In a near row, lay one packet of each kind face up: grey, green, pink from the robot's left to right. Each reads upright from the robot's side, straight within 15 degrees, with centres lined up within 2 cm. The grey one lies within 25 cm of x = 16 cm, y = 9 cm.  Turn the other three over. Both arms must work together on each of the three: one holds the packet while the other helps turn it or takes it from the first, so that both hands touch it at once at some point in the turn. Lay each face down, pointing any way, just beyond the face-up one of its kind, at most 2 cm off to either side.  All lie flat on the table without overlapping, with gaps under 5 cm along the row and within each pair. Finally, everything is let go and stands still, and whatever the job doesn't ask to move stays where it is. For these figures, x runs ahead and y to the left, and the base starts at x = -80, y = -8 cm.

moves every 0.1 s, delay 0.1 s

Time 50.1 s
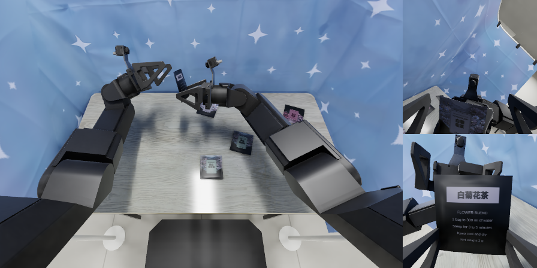C560 R485608348402515515521550584075e571591278 L477588358590467528499433426099e430592274

R503525484512492474490 L500505499
R503522484511491475490 L500505499
R505525485510490473490 L499503500e492495502
R505524486510489473490 L499502500e492494502
R504521489509488474490 L499502499
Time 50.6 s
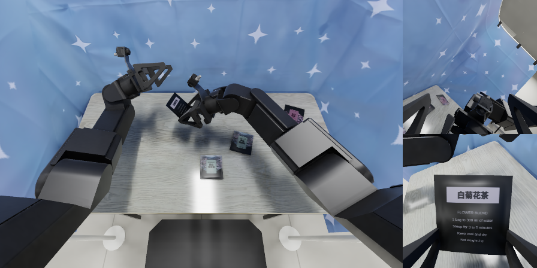C560 R486624339419559508525522594075e575589280 L477589358590468528499432427099e429591274

R503520490508488474490
R502522489506488474490
R498522486505486474490 L501498500
R493521487503486477490 L501498500
R494521489501488479490
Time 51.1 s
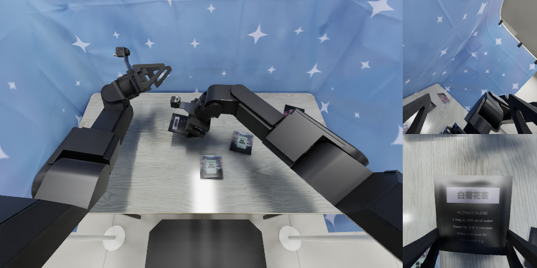C560 R488637333458591502508502600075e570584286 L477589358591469528499432427099e428591274

R500523493501492484490
R501522496500495490490
R504521498499498494490
R502518500
R501510500
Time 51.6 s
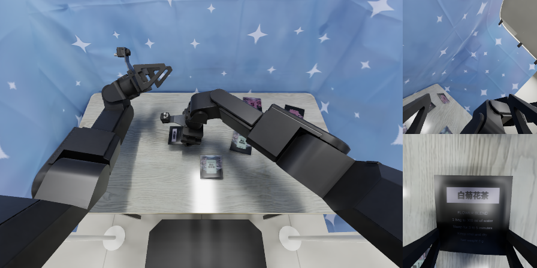C560 R488647331473596500500501600075e562582290 L477589358591469528499432427099e428590274

R501504500
hold
hold
hold
hold
hold
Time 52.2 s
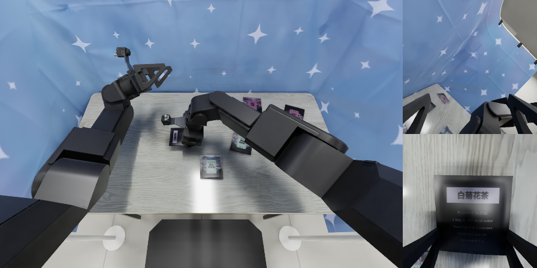C560 R488649331474596499500501600075e561582290 L477589358591469528499432427099e428590274

hold
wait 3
R500502500
R500505500
R500506499
R501506499
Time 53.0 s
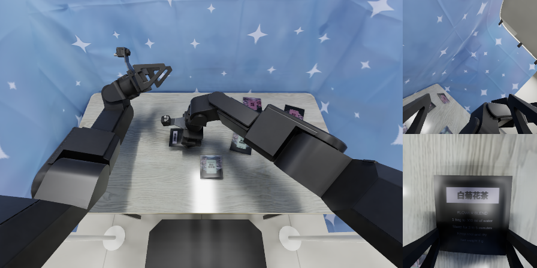C560 R488650331474596499500500600076e561582291 L477589358591469528499432427099e428590274

R500504500500500500514
R501501500500500500512
R500499500500500500509
hold
R500490500
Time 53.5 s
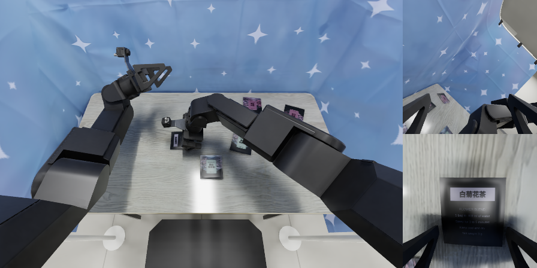C560 R488652331474597499500501600086e561582291 L477589358591469528499432427099e428590274

R500482500
R500469501500503502500
R504461502501505502500
R515473503501512503513
R524488501501519502513
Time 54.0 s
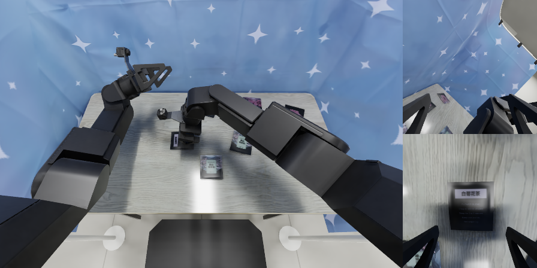C560 R488637334475597504507498600092e564583288 L477589358591469528499432427099e428590274

R532502494499525501507
R534504492498529502500e530521468
R535501495499529502500e528517470
R536499497500528501500
R534500496500529501500
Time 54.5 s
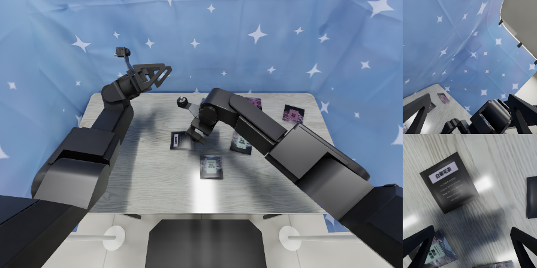C560 R502638334478597513551499586098e574591278 L477589358591469528499432427099e428590274

R533501494500529502500
R535501496500529501500
R537501496499529501500e512509477
R536501497499530501500e510507480
R538501497500529500500
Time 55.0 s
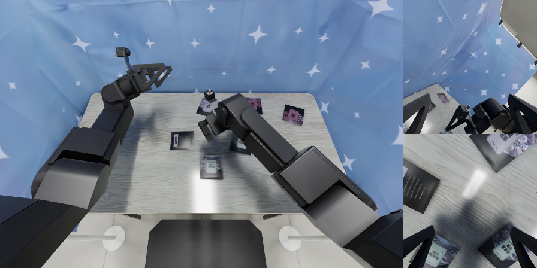C560 R517638335487596523588500547098e577598266 L477589358591469528499432427099e428590274

R536502496500529501500
R533503494499529501500
R530502495499529501500
R525501496499528502500
R519505496499522502500e496502495
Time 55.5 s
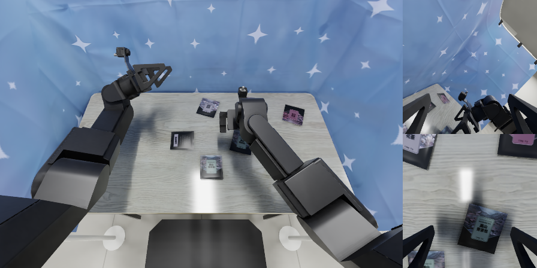C560 R536637336503596528599499489098e576601259 L477589358591469528499432427099e428590274

R517510495498517502500e499501496
R512520494498509500500
R507526496498504500500
R502527491496502501500
R502524489496501500500
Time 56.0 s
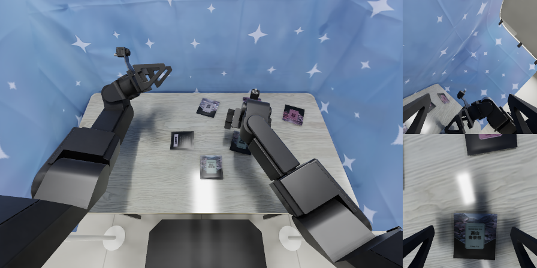C560 R540643337507596528597500474098e574602258 L477589358591469528499432427099e428590274

R502515491497501501500
R502509492497501501500
R501505493
R501505493
R501505494
R501505494
R501504494
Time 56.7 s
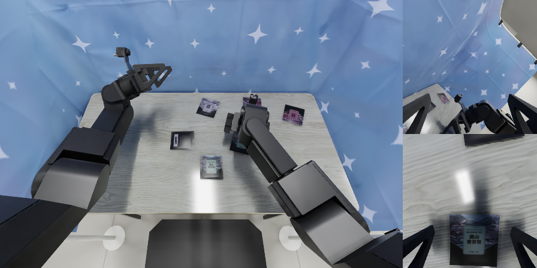C560 R541646336507596526597500474098e573603257 L477589358591469528499432427099e428590274

R501502496
hold
hold
hold
R500502499
R501505497
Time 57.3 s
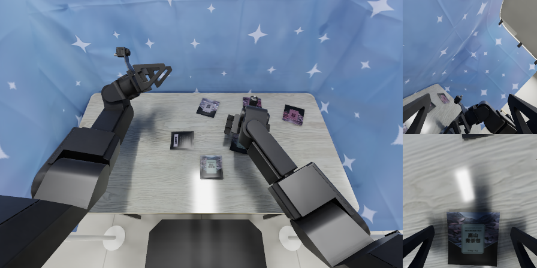C560 R541647335506597525597500474098e573603256 L477589358591469528499432427099e428590274

R501509496
R500511497
R499509498
R499505499
R499504499
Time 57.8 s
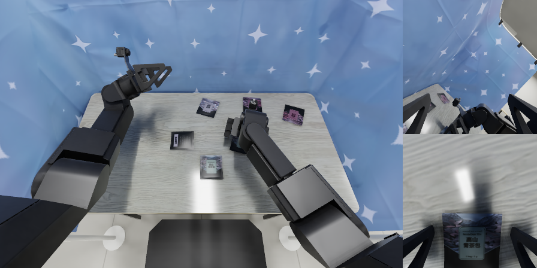C560 R541651334507597525597500474098e573603255 L477589358591469528499432427099e428590274

R500504499
R499505499500499500469
R499505499500499500469e504497502
R500504499499500500482e504497503
R501503499499499499492
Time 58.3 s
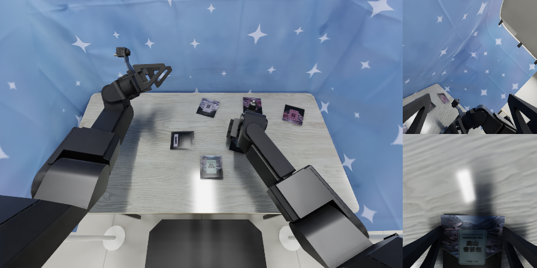C560 R540652334505596526596502473075e573604255 L477589358591469528499432427099e428590274

R503503498499499499493
R503503498499499499494
R503503498499499499504
R503503498
R504496498
R504488498
R503474501500499500500
R502461505503499502500
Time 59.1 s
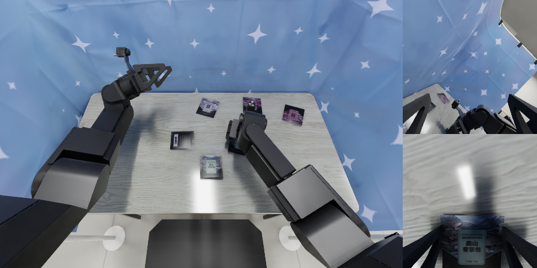C560 R539651331503598521597502475074e574603255 L477589358591469528499432427099e428590274

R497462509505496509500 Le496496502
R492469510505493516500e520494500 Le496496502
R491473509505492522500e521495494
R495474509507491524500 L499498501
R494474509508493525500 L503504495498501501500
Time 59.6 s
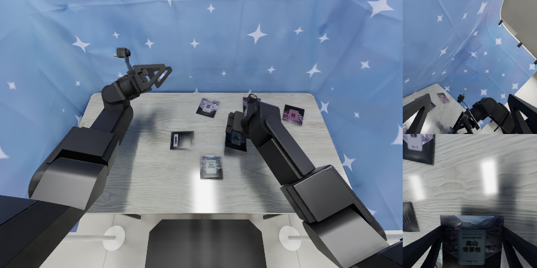C560 R531637334467591524593536490074e580602254 L477589358591469528499432427099e426591273

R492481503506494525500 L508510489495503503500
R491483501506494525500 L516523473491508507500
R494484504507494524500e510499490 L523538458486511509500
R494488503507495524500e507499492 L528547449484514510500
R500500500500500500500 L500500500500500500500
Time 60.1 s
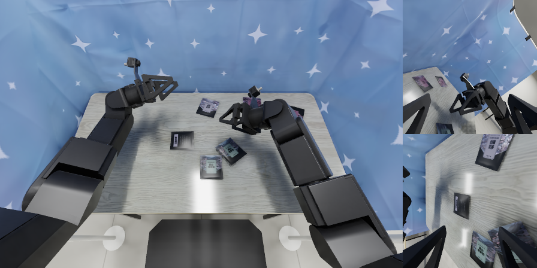C560 R521627334426562526566575510067e582603248 L483600349596482523500421439099e424593268

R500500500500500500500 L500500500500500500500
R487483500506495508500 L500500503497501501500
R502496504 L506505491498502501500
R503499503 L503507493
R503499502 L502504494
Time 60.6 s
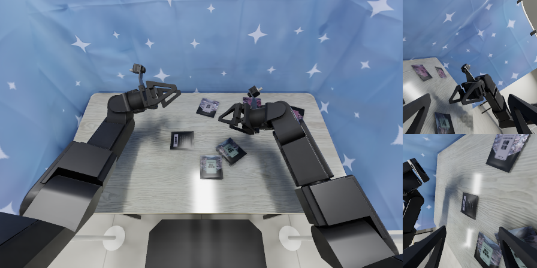C560 R520626334422558525562578512067e583603248 L484602347597485521500419442099e424594266

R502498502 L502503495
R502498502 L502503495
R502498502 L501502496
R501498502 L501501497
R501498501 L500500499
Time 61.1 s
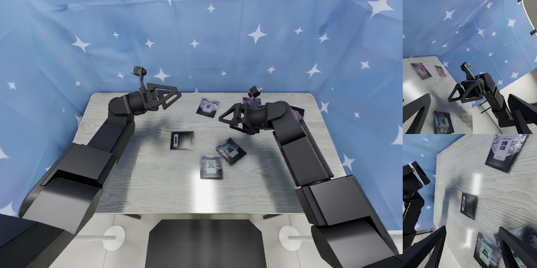C560 R521626334423558525562577512067e583603248 L484603346597485521500419442099e424594265

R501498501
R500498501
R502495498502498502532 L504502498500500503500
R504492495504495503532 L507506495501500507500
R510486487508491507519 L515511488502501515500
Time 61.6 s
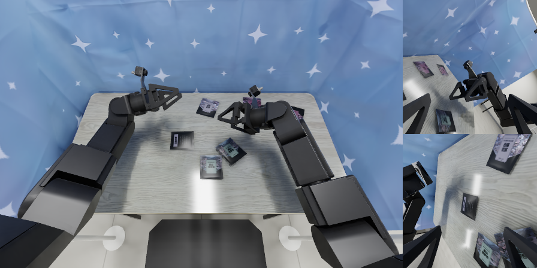C560 R520625334421556525561578515088e584603247 L485604346597489521503419442099e423594264

R518483480512487509500 L522515484502501522500
R525483476514487509500 L528512479504502524500
R523480475515486511500 L532511477505503525500
R521479475517487511500e531487489 L534510477505504525500
R522482476517489509500e531485492 L535511477505504526500
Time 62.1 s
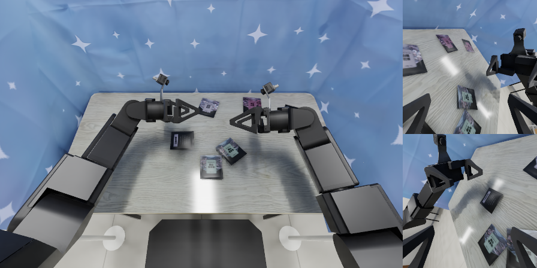C560 R527610323405528516532577555098e594600242 L497619337590539521543432440099e422597259

R523485472517488507500 L538510477504505526500
R519483473518489509500 L541510476504505525500
R517482474518491509500 L547510476503506524500
R519481475518493509500 L547512474502506524500
R520481477518496508500e518489490 L545514477502505524500
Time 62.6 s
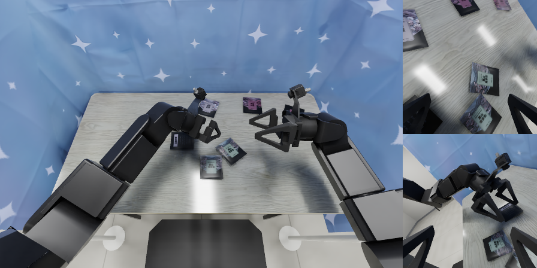C560 R535599311401509505509556582098e603596238 L509631328560577520568464436099e428599259

R518483480517497507500e516490490 L546512479501505524500
R513490483512497503500 L543512482501505523500
R507492490507499503500 L540511487501505520500
R504496493503500502500 L524516495500503515500
R502498496 L515521499499501509500
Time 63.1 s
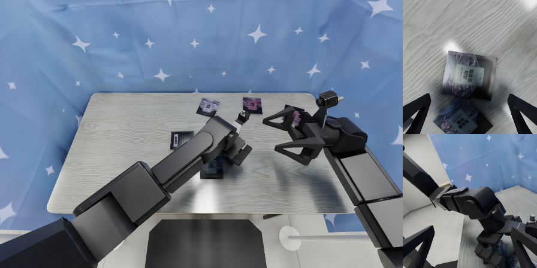C560 R541592304400500501501535593098e607594235 L526641316524595519572495431099e447601264

R501498497 L504522505500499505500
R500498498 L503521506e505494510
R500498498 L503512504e503494511
R501499498 L500505506
R501499498 L500498509
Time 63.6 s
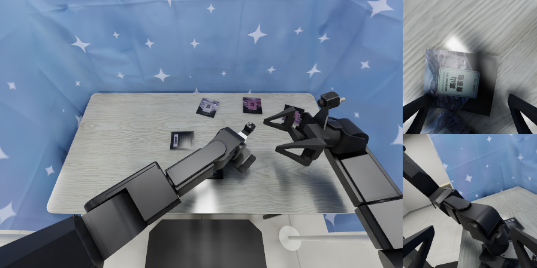C560 R541592303400499502501535594098e608594235 L529650314519597517572498431099e451600266

L500497509
L501496509
L501496509
L501496509
L500496508
L500497506
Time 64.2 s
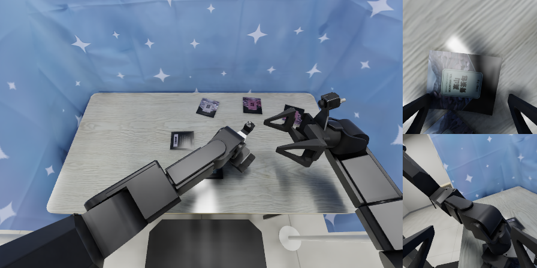C560 R541592303400499501501536593098e608594234 L528650316518597518572500431099e451600267

L501498503
hold
L501498501
L502498500
L502498500
L501498500
L501498500
L501498500
L501498500
L501498500
L504498504500504500500
L507499508500508500500
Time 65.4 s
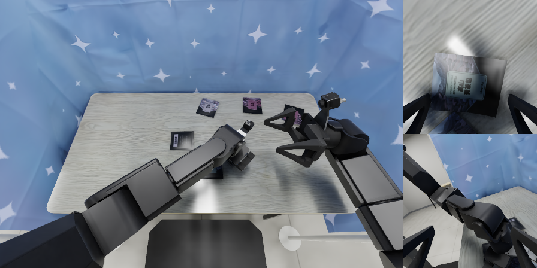C560 R541592303400499501501535593098e608594234 L528650316519597517571499430099e452599269

L506501512500508501500
L504504510500507501500
L501506504500504501500
L498507499
L499507497e499496505
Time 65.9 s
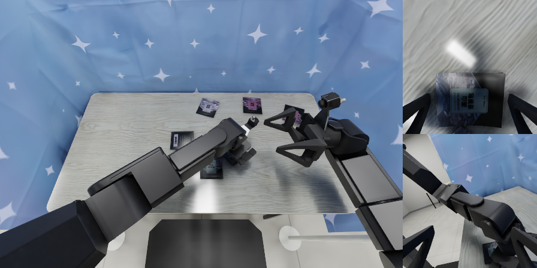C560 R541592303400499501501535593098e608594234 L531651321521596517564499423099e453596274

L499507497e499495506
L496506501500501502479
L495506502500499502479
L494506500500499502489
L494507499499500502493
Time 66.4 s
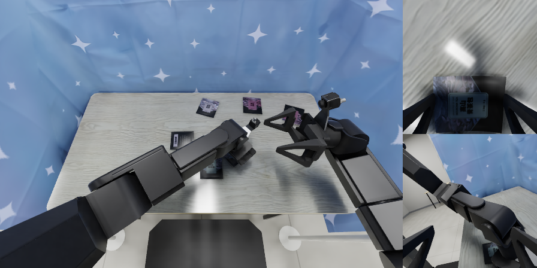C560 R541592303400499501501535593098e608594234 L532652320522596516564499423086e453595275

L494507498499500502493
L493507499500499502494
L494507498500499502504
L494507497
L494499497
L495491498
L497474498500499499500
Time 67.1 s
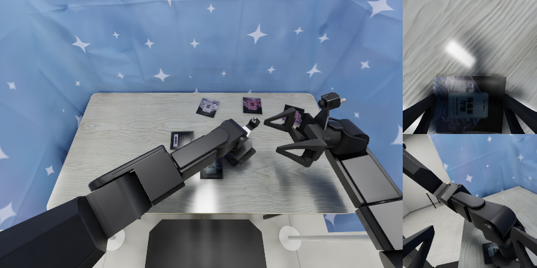C560 R541592303400499501501535593098e608594234 L532652320520597515564499424085e452595275

L498461498501498496500
L498457498502494487500e477501494
L495461497501489481500e472506484
L484465495500485479500
L484468487497482475500
